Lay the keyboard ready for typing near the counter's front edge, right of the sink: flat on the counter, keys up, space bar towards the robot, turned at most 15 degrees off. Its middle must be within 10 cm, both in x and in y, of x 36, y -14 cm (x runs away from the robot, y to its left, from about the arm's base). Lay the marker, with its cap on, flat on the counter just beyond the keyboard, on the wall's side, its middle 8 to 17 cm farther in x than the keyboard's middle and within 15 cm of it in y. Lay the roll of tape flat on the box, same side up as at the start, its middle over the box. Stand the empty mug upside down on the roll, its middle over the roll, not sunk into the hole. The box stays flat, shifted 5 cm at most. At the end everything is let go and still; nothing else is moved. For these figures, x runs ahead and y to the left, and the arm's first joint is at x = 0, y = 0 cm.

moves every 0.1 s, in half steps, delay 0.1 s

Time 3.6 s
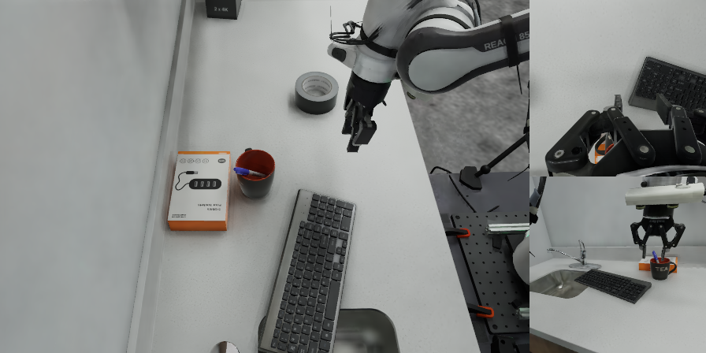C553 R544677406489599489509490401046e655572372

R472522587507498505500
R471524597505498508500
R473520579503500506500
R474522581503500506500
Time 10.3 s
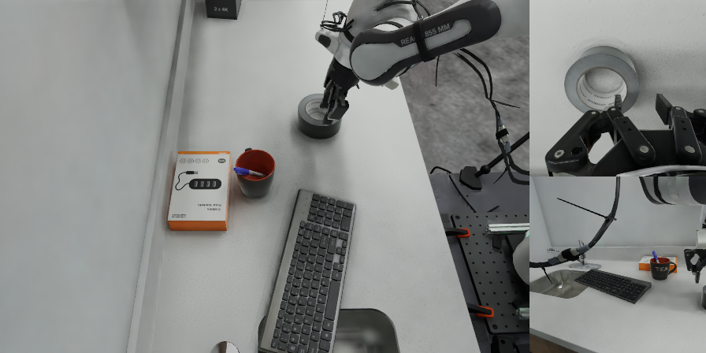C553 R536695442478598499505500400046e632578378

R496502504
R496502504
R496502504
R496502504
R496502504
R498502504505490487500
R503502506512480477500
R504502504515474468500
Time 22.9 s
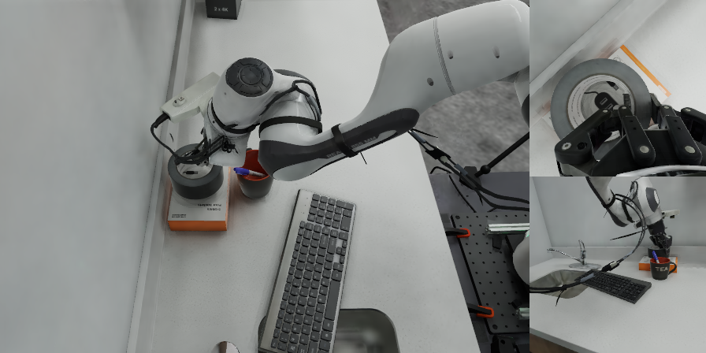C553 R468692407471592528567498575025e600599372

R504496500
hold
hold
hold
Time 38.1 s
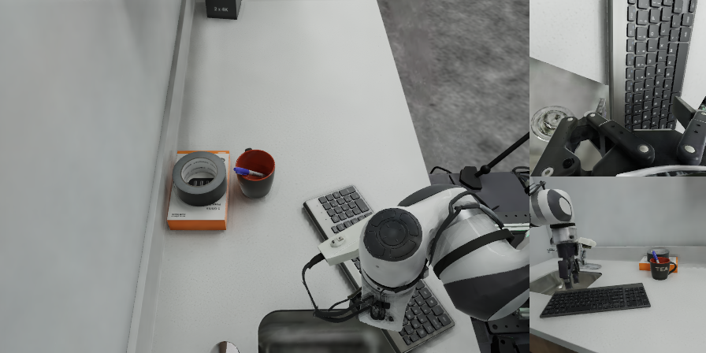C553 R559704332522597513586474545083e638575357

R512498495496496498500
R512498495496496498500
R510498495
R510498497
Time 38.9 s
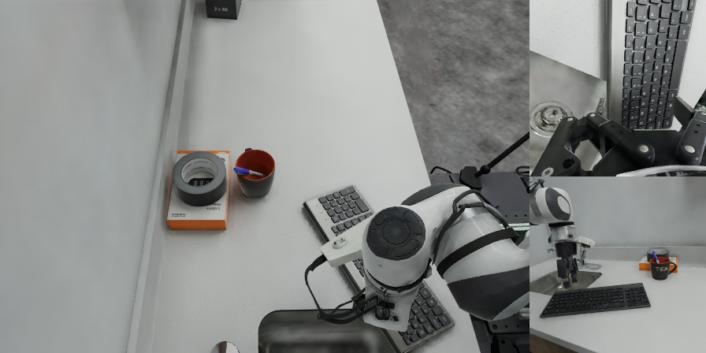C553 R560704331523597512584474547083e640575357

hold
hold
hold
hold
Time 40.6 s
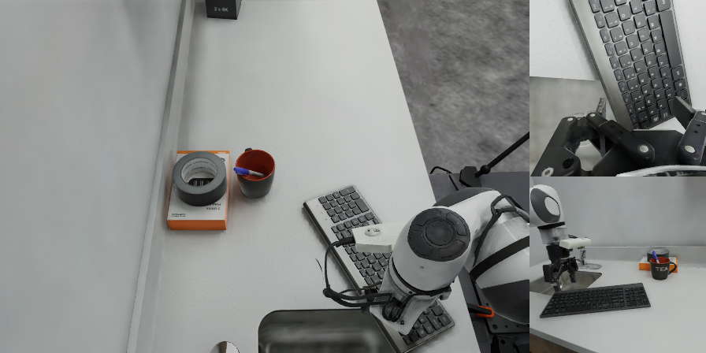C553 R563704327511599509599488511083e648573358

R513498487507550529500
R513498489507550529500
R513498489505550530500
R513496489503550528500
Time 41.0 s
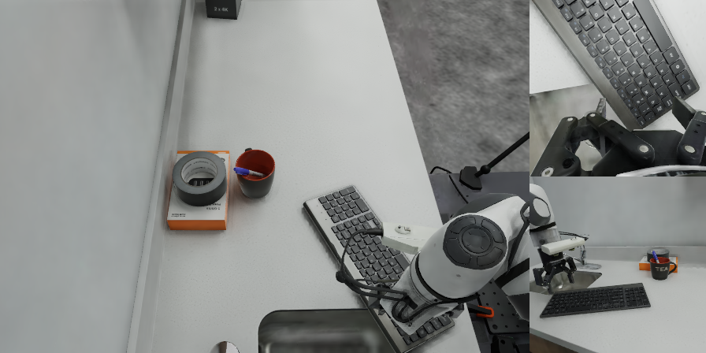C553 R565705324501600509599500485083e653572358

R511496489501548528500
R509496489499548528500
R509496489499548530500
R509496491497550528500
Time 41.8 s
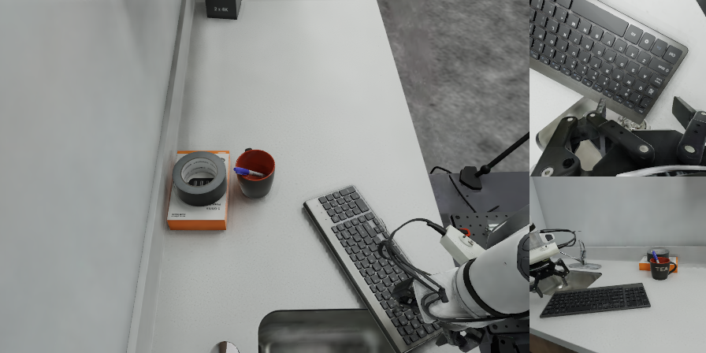C553 R570705319483598508577519439083e663572357

R507494489493546527500
R505494491494534523500
R503494492494534523500
R503494492492536523500
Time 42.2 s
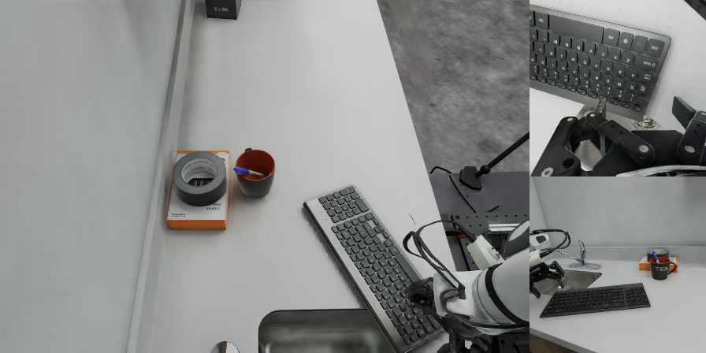C553 R572706317474596509559523423083e668573355

R501494492494528519500
R499494494497518514500
R496492496499508510500
R492492497499504508500
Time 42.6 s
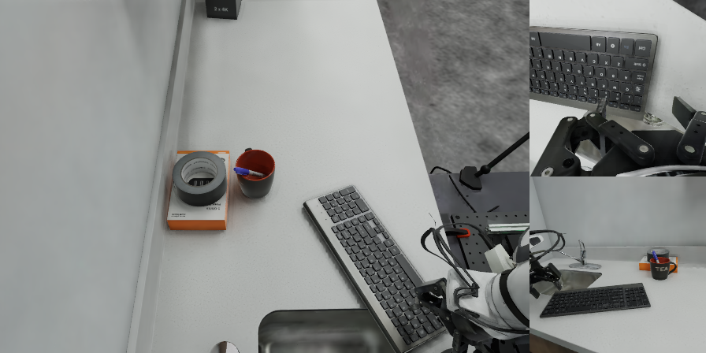C553 R573706316470595510547524415083e671573353

R492494497501500506500
R492494497
R496496496
R498498496
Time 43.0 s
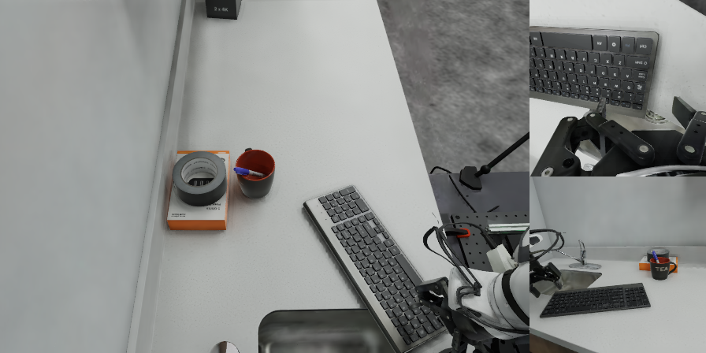C553 R572705316468594511545525415083e672573353

R498498496
hold
hold
hold
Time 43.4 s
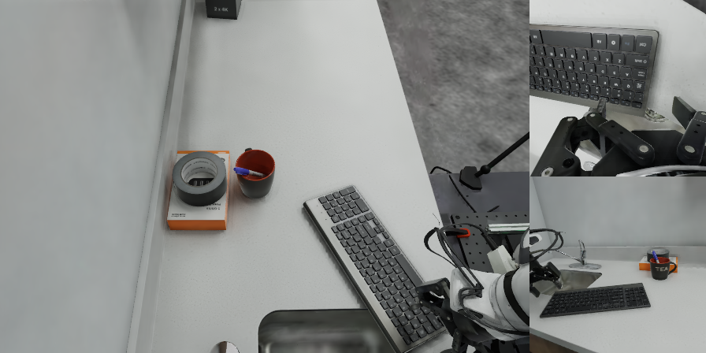C553 R572705316467594511545526415083e672573353

R500526496500502500500
R501554494
R502558496
R504556496495502494500
R498538504495502492500
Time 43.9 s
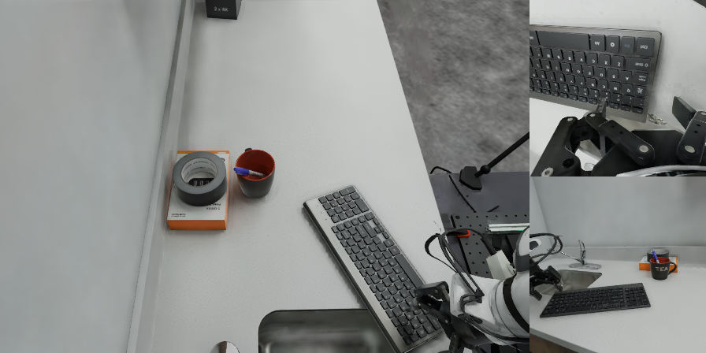C553 R572709316464593512544529415083e669573350

R491522511495502494500
R487512515
R486508519
R491508527499500492500
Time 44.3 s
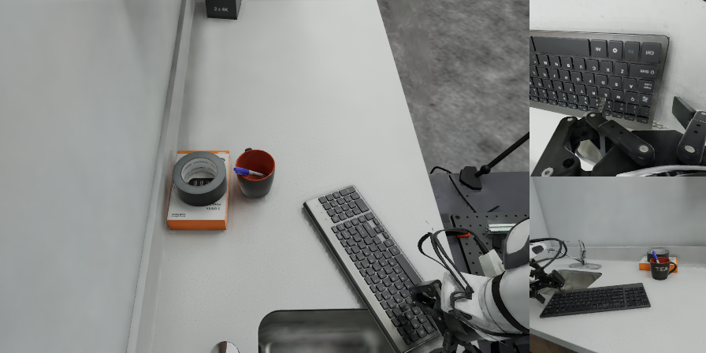C553 R571712319466593512543527414083e665573350

R497508536503498486500
R505510548508498477500
R513512555511498469500
R515512557515498464500
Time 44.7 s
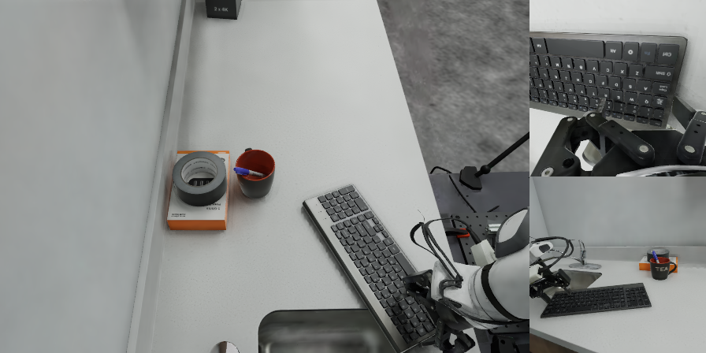C553 R569712324469594514544527415083e664573351

R514510559516498462500
R510512561516500460500
R508510560514500460500
R505508554514500460500
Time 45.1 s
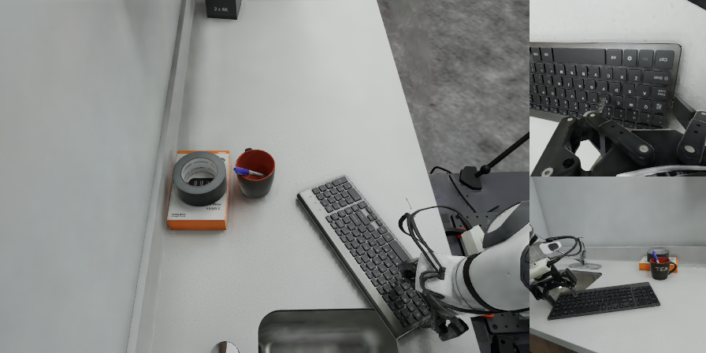C553 R571712332481596522548529417083e662573353

R505508554514500458500
R505508548514500460500
R502510546514500460500
R502512542509500467500
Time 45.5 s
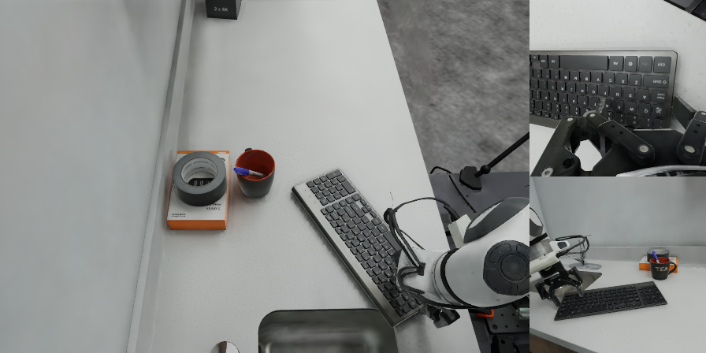C553 R571711339494595530551529419083e657573354

R500512542506500475500
R508504525504500482500
R517496508503500486500
R520462500503498486500
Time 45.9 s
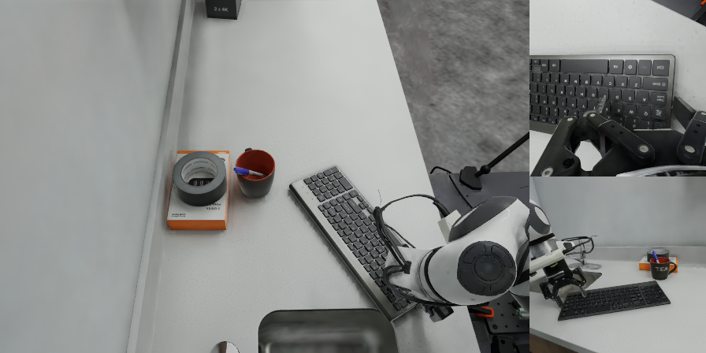C553 R571712341501594533553528420083e653573355

R522430494501498488500
R517432492499498490500
R515446491497498492500
R517470492497498492500
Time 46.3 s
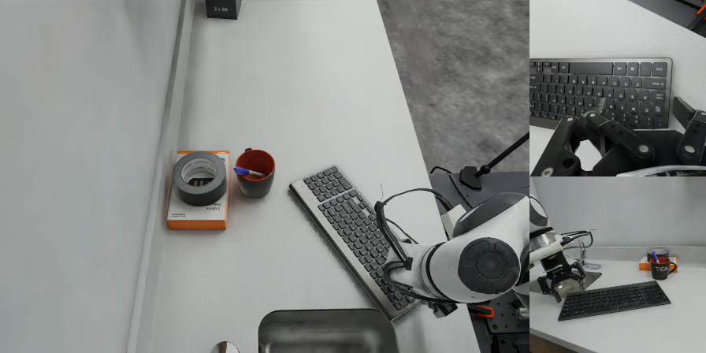C553 R571705342502594535553528420083e657572354

R520488494497498490500
R522498494495500488500
R522500494495500488500
R515500492495500490500
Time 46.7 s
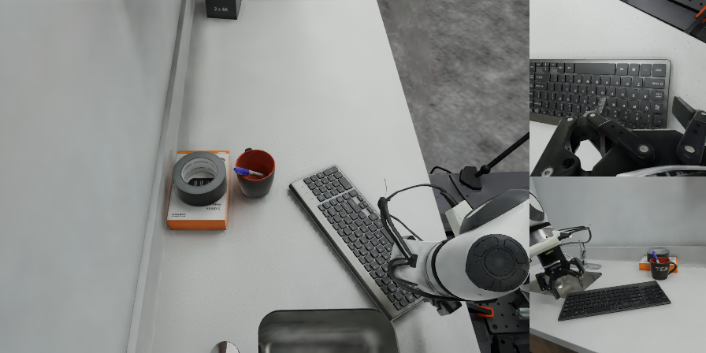C553 R572703342503594535554528420083e660572354

R508498495497498494500
R504498496
R500498496
R498498498
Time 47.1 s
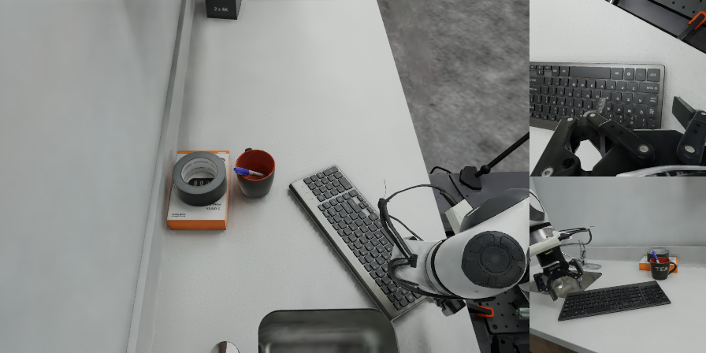C553 R574703341506594534555525420083e660572354

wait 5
R487504489500504500500
R478506480500508500500
R473510472500510500500
R471514471502510500500
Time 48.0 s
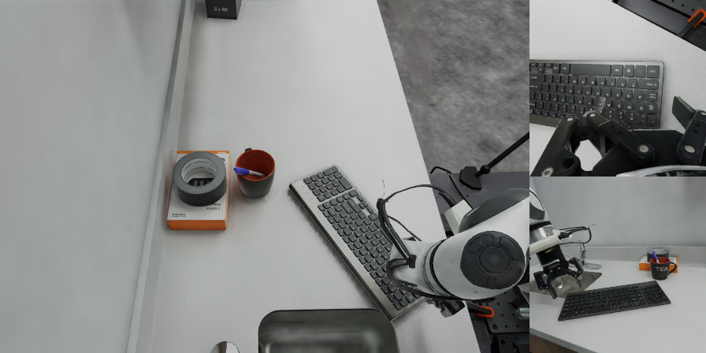C553 R572702340505594533555525420083e659572355

R475518472502510500500
R477518474504508500500
R478516478504508500500
R478514482504506502500
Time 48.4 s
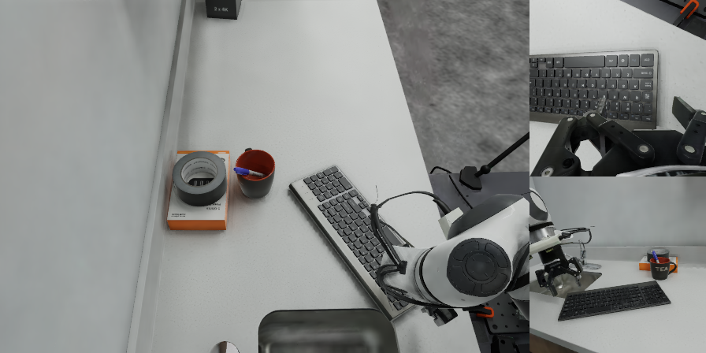C553 R570703336508595531552523418083e654573355

R476512484504506502500
R479512488506506501500
R483510492506504501500
R487510495506502503500
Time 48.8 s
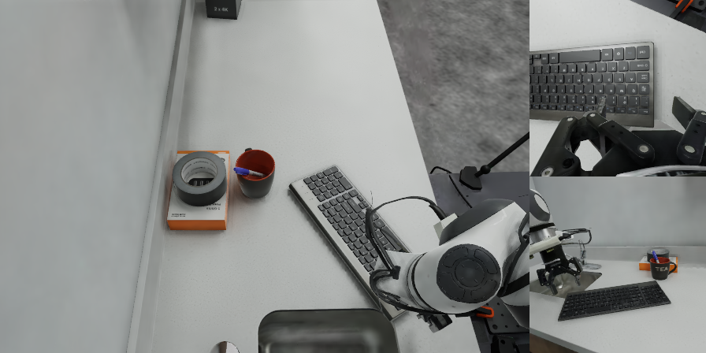C553 R568704334509595531550522416083e651573355

R490510499506502503500
R492508501506502503500
R492508501506502503500
R492506501
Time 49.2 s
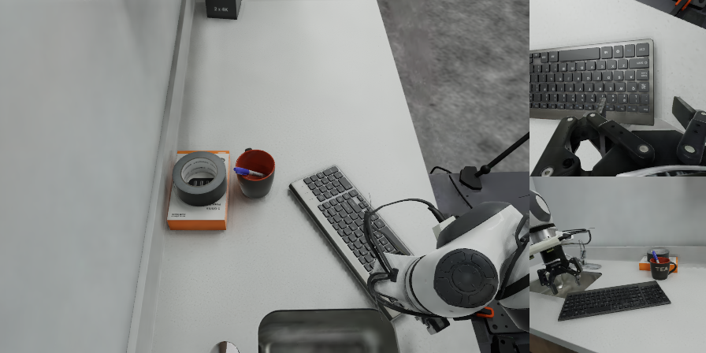C553 R567704333509594532549524416083e649573355

R494506501
R496504502
hold
hold
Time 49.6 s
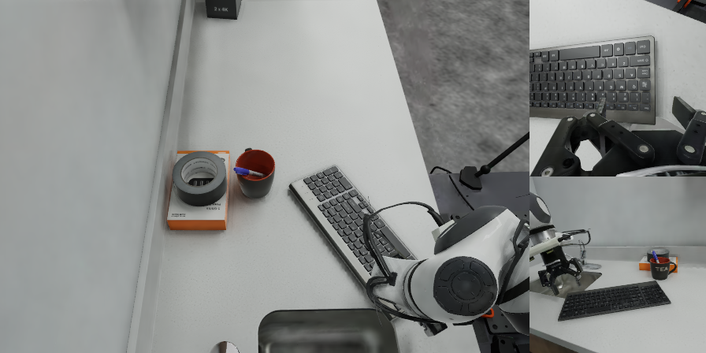C553 R566705333508594533548525416083e647573355

hold
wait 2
R504524500500496500500
R508552499
R506556499
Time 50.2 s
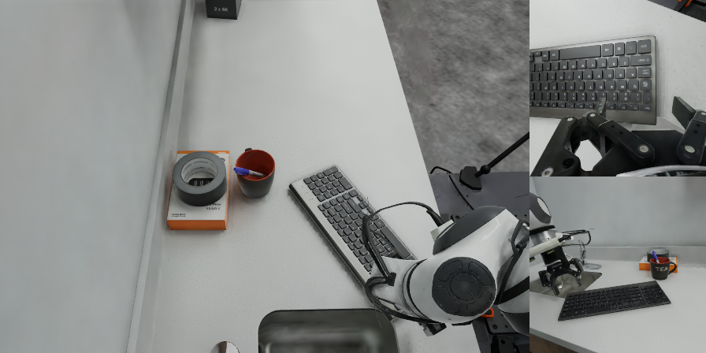C553 R566706334508594534549526417083e646574355

R504554500
R497538506
R489522515
R484512522494498505500
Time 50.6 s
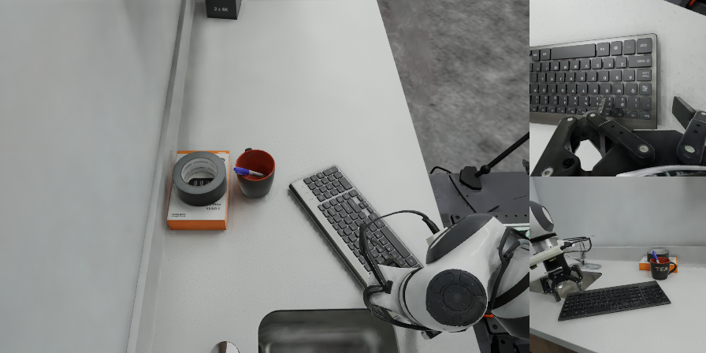C553 R567712334510593535550526417083e641575355

R480508526494498505500
R483508536494494503500
R486508548496492502500
R490508547496492502500
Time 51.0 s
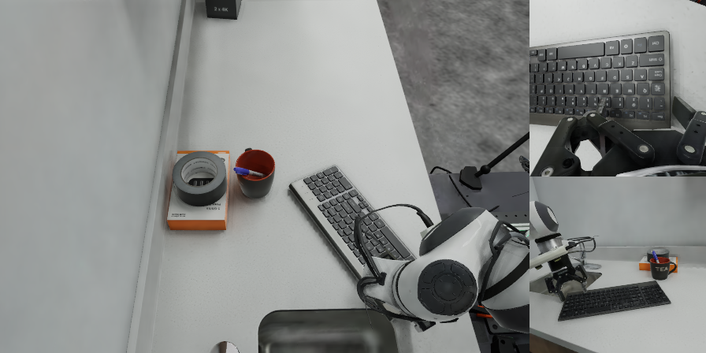C553 R565712338509593535549526417083e641575356

R494508547496492502500
R505502530496494502500
R515494513496494502500
R518458504496494502500
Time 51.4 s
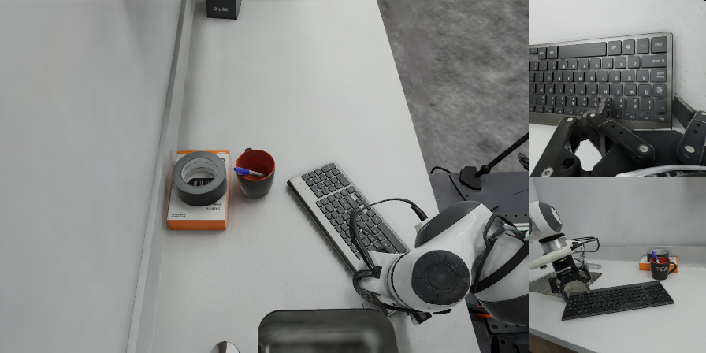C553 R564712340509593535550526418083e641575357

R520426500496496502500
R520428500
R520444498
R518468498
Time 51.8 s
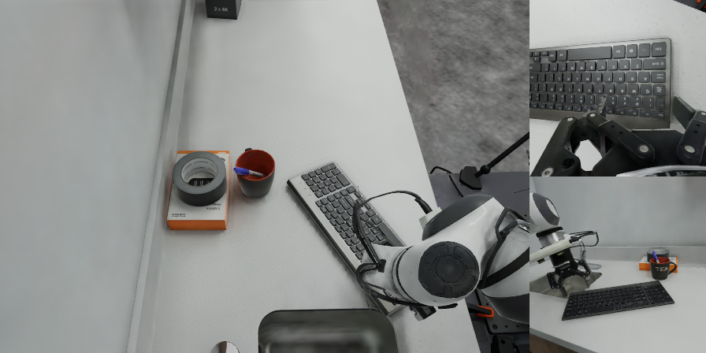C553 R564706341508593535551527418083e646574356

R520488498
R522498498494498497500
R522500498494498497500
R516498498
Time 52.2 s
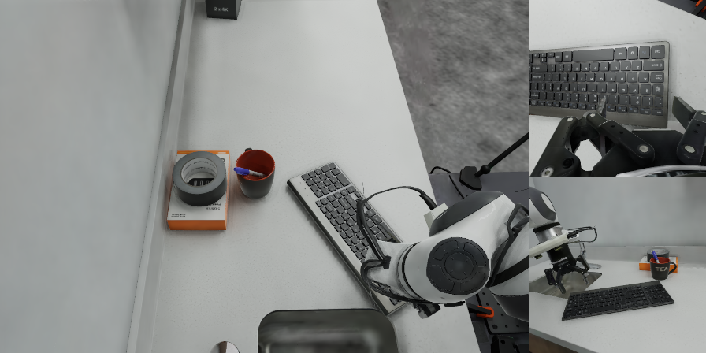C553 R565703341507593535551526418083e650573355

R508494501
R502496500
hold
hold
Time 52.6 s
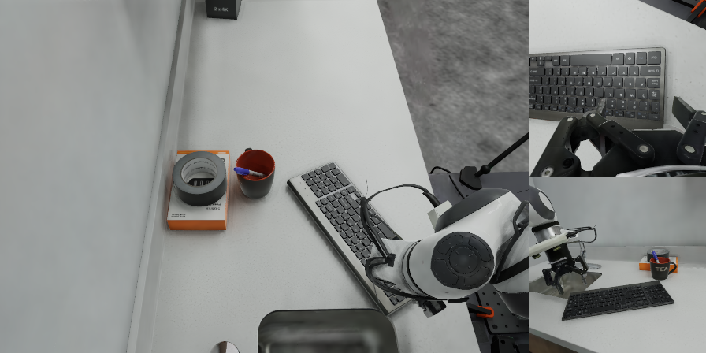C553 R566703341508594534552525418083e652573355

R496504498
R496504498
R496504498
R496504498
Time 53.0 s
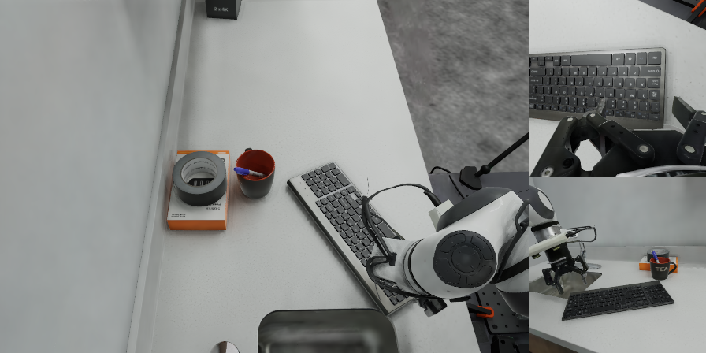C553 R566702341507594533552525418083e652573355

R498504498
hold
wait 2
R485504513500514504500
R471504529499530506500
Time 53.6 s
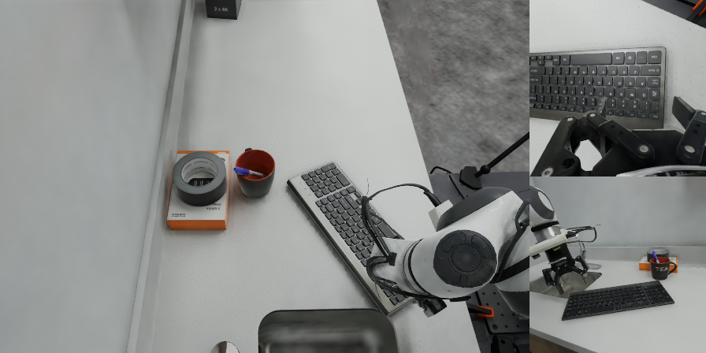C553 R566703341507594533551525418083e652573355

R458506544499544510500
R449506551499552510500
R443506552499556510500
R440506550499556512500
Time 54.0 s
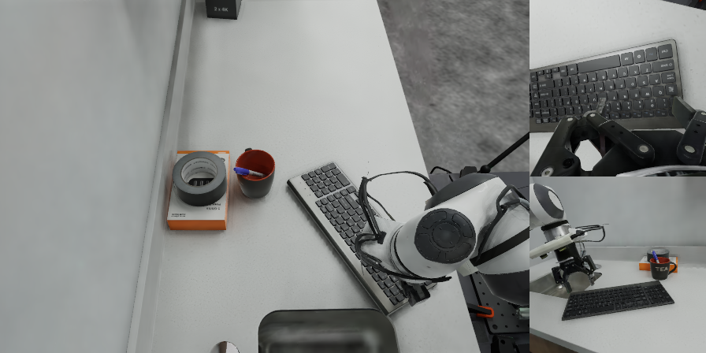C553 R562703347509595530534526410083e650573357

R438506548501556512500
R440506548501556510500
R440506548501556510500
R439506550503558510500
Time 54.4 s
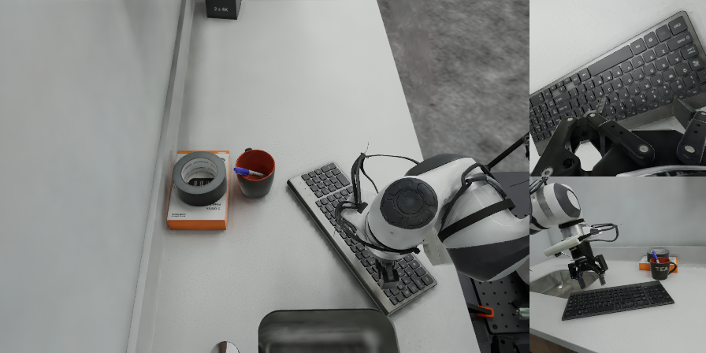C553 R556703355511596526507526404083e644574359

R439506550503558508500
R440506550503558508500
R440506550505556506500
R443506552504558504500
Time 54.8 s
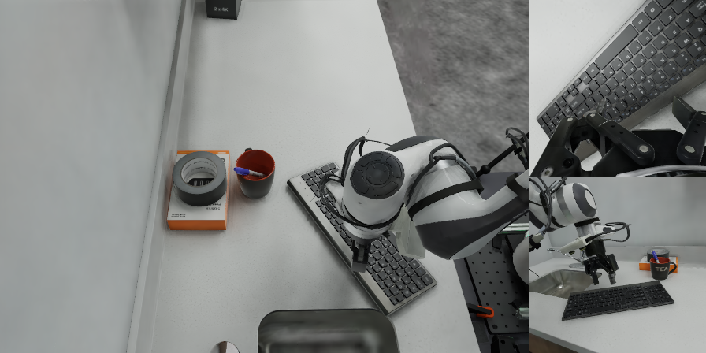C553 R548704362512597523479525405083e638575362

R445506552504558502500
R447504553506558501500
R449504551506558499500
R449504551506558499500
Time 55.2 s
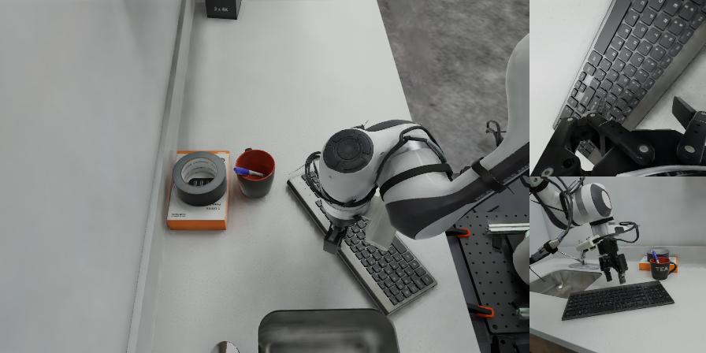C553 R541705370514597520454524415083e632577366

R463502534504544496500
R465502532504540496500
R468502527504538496500
R470500527504538496500
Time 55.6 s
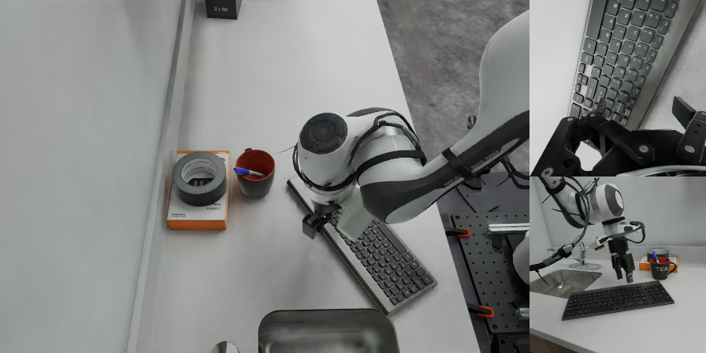C553 R535705376516597518436524427083e627579368

R478500520502530496500
R482500518502526496500
R485500515502524496500
R485498513501524494500
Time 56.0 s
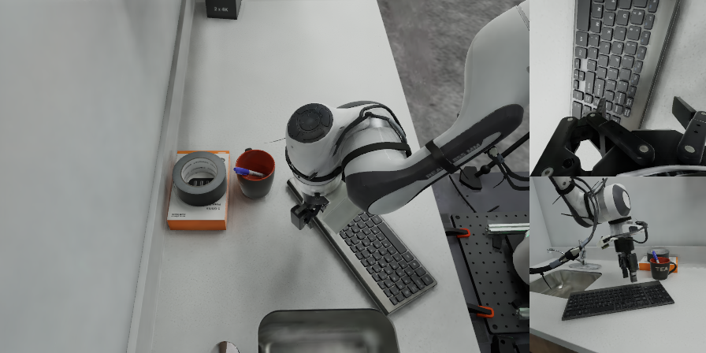C553 R531706380517597516427523435083e623581370

R487498513501524494500
R485498513501522494500
R485500515501522494500
R489500513501520494500
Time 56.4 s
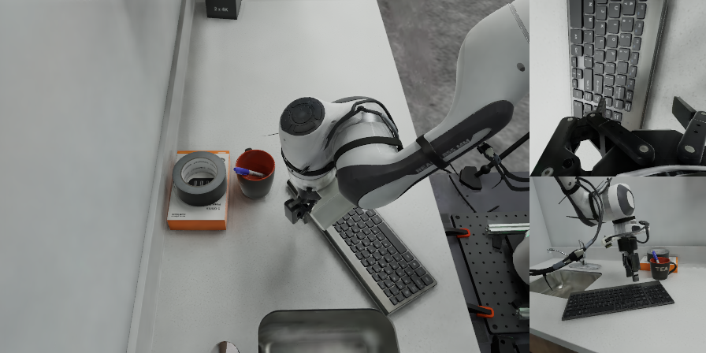C553 R529706382518597515422523442083e622582371

R493500509501516494500
R496498504501512494500
R500498500501508494500
R502498500501508494500
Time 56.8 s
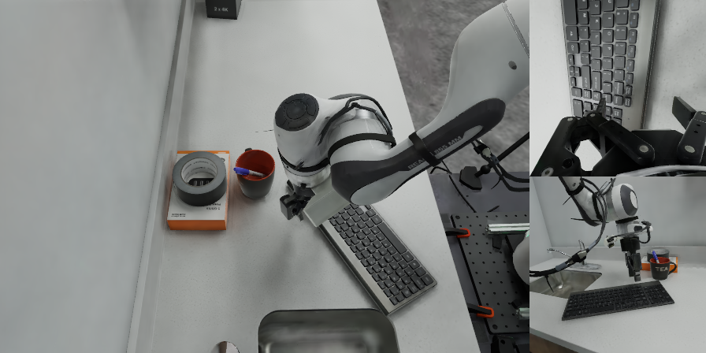C553 R528706383518597514419523445083e620583371

R502498500501508494500
R500498498502506496500
hold
R498500496
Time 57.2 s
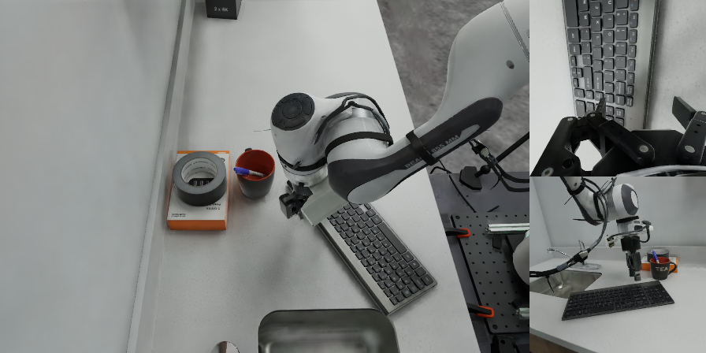C553 R528706384521597514418525448083e619583372

R500500496
hold
hold
hold
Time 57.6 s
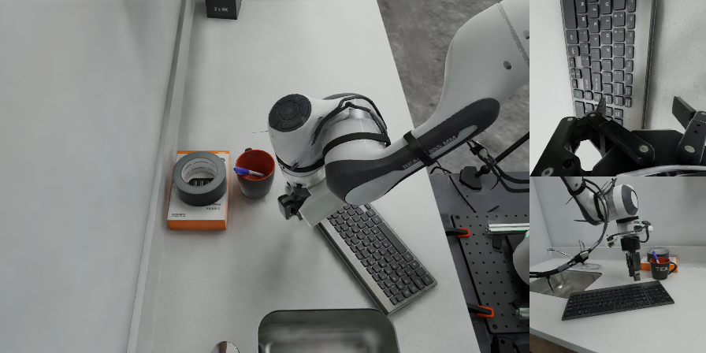C553 R528706383521597514418525449083e619584372

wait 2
R502526502
R502552502
R504556504
R503552506
R507536513
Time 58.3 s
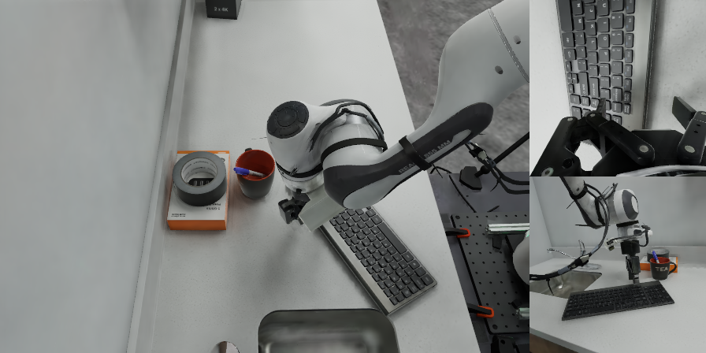C553 R529710382523596513418526449083e617585372

R514518519
R520508524505498506500
R525504528505496506500
R537500535505502506500
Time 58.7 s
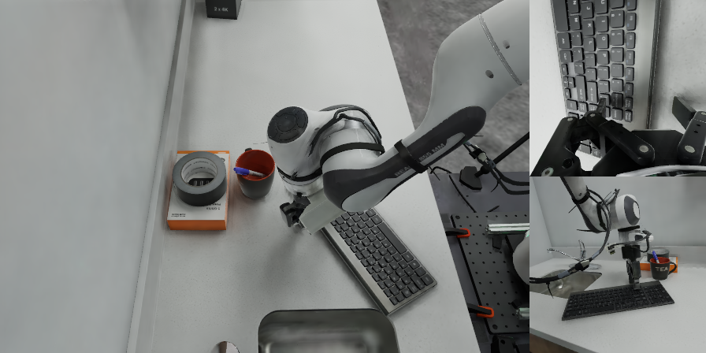C553 R530714383524596512418527449083e616586373

R548498540505508506500
R559496547505516506500
R567494546505522508500
R572494543503526508500
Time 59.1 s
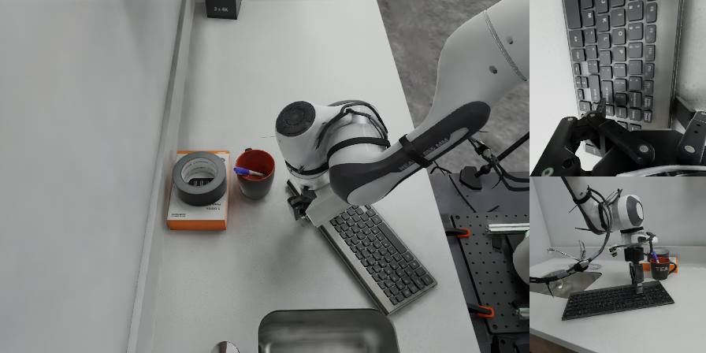C553 R535714388525596512416528454083e618585374

R580494539503528506500
R588494538501530506500
R590496534501530506500
R591496531501530506500
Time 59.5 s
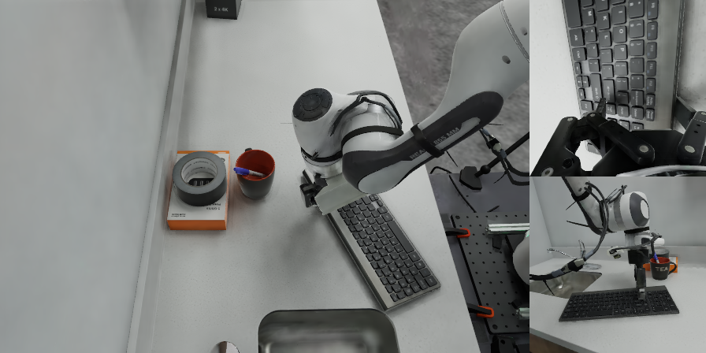C553 R543714393526596509410528467083e623582374

R593496527503530506500
R593498523503530506500
R590498519501530506500
R584498514501530506500
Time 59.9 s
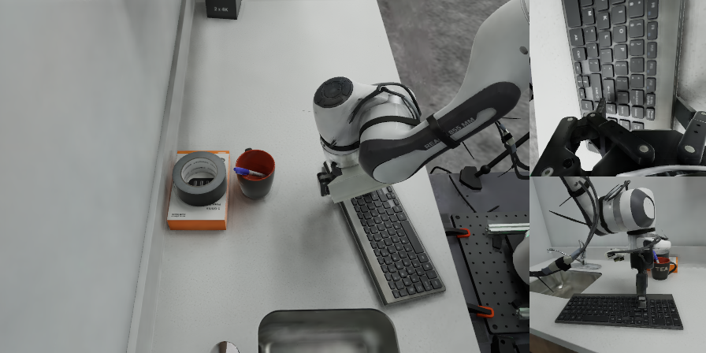C553 R553714397527596505406528481083e629579374

R580498512501528506500
R569498509500522504500
R559498506500514504500
R528490501501508506500
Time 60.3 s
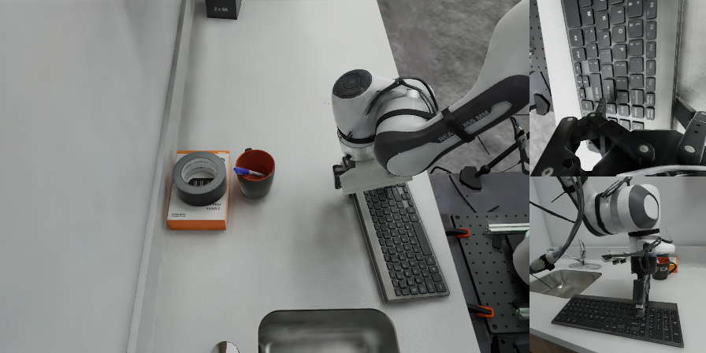C553 R562714399528596502404528492083e634577373

R504484500501504506500
R494452499501502506500
R490422497
R494428497
